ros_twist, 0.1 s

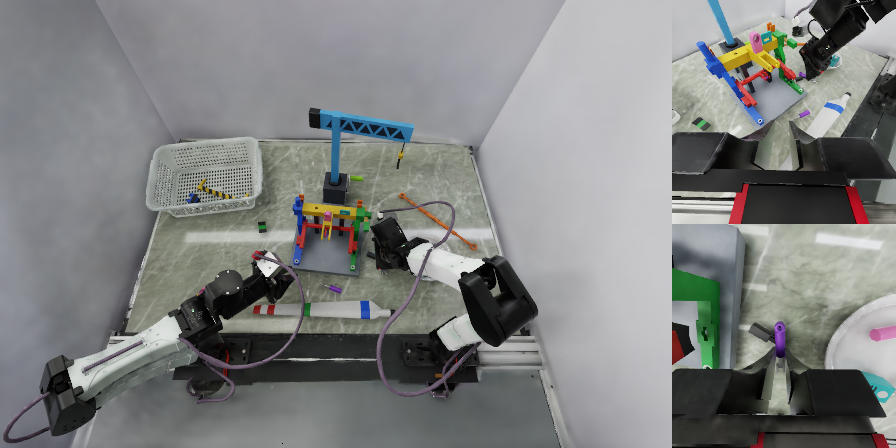R 265 -169 19, 50 7 -86, 12 -99 -1, 14. L 170 94 157, 63 -74 -23, -76 -65 2, 25. Camera -150 -2 952, 50 -2 -86, 0 -100 2

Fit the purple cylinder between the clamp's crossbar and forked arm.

right_twist: {linear: {x: -0.035, y: -0.009, z: 0.070}, angular: {x: 0.02, y: -0.05, z: 0.12}}
right_gripper: {position: 0.000}
left_twist: {linear: {x: 0.001, y: -0.049, z: 0.061}, angular: {x: -0.22, y: 0.60, z: 0.09}}
left_gripper: {position: 0.025}
